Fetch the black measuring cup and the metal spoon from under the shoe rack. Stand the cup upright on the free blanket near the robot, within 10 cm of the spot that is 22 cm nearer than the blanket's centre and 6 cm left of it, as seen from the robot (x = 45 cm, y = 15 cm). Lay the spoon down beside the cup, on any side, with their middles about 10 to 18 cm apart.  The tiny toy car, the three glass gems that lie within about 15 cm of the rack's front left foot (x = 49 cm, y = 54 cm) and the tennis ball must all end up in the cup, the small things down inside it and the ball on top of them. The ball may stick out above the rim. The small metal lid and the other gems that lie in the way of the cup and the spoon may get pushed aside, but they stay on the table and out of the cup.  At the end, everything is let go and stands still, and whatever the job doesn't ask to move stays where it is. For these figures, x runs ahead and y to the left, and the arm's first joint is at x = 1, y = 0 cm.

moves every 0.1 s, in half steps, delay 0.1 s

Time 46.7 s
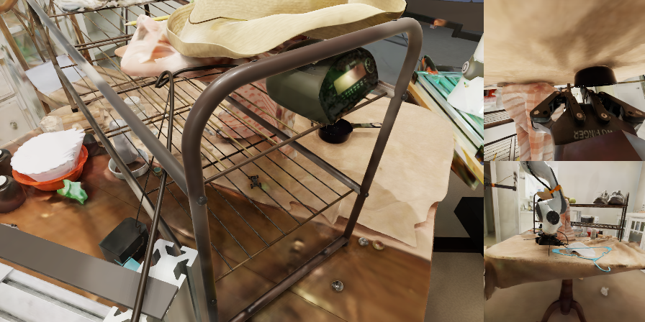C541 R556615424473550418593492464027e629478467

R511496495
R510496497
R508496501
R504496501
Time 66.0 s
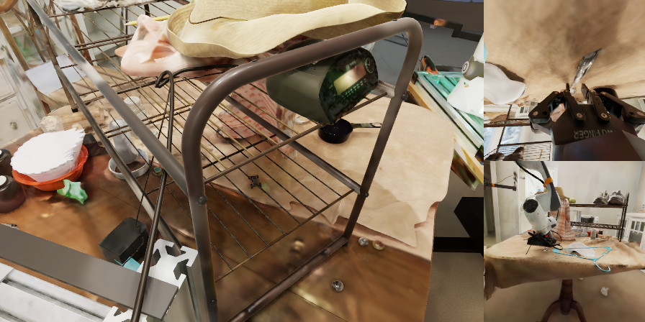C541 R562620454448570452568500427033e640470466

R509398505500500498506
R513402508501502496508
R515412506
R518442504
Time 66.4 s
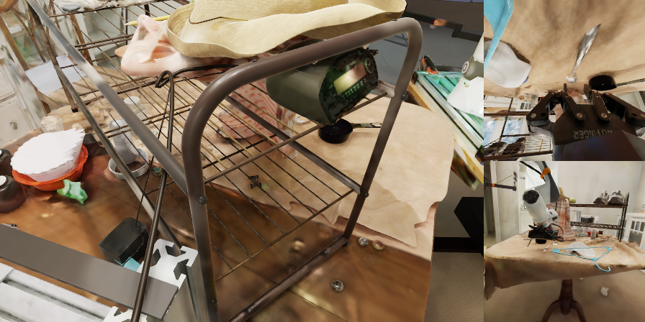C541 R561609455447569451568500427044e649465467

R518470502503502494500
R516490502503500492500
R512500502503500492500
R510502503503500492500
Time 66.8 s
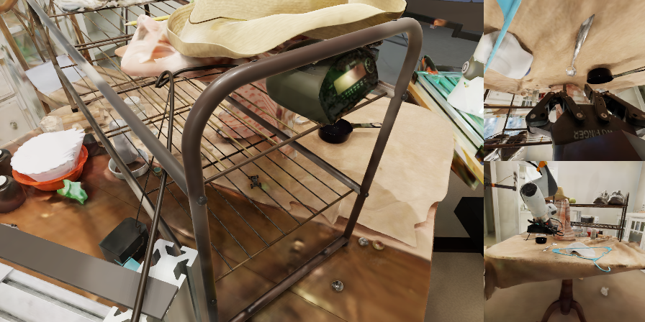C541 R562603455446568451568501427045e656462467

R506502503503502492500
R504500503503502494500
hold
hold
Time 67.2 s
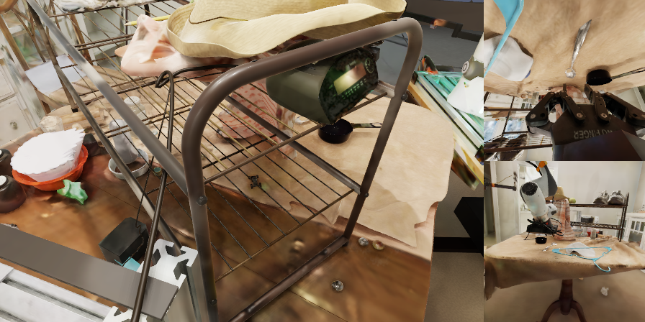C541 R563603455448570452568500426045e656462467

hold
hold
hold
hold
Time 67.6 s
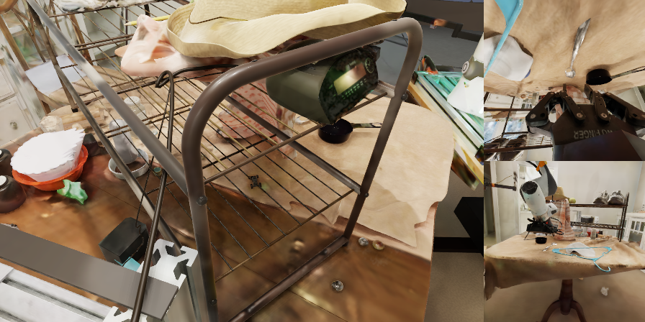C541 R563603455448571452568500426045e657461467

hold
R508496489506500489500
R513492478511498479500
R517482462518498468500
R517472448525498463500
R515470448525498463500
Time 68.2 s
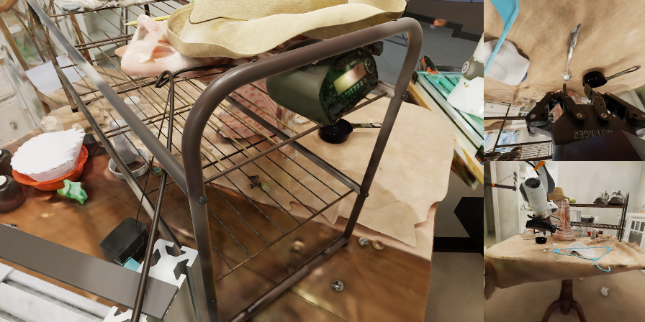C541 R566603453458580456568496427045e659461465

R512476457520500472500
R519482466518502472500
R523494481513504476500
R527494477516504468500
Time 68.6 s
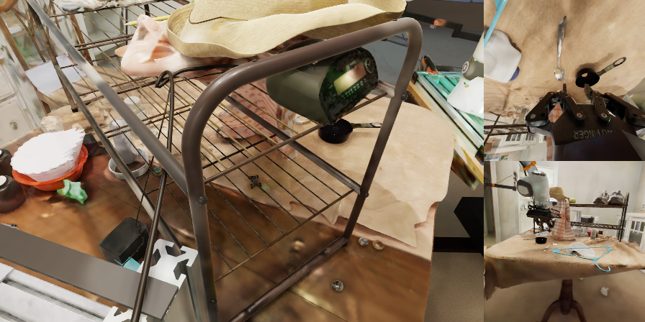C541 R566598445472590466569494428045e664459463

R532490468521502462500
R539486451524502455500
R540482439525504451500
R536486428524512457500
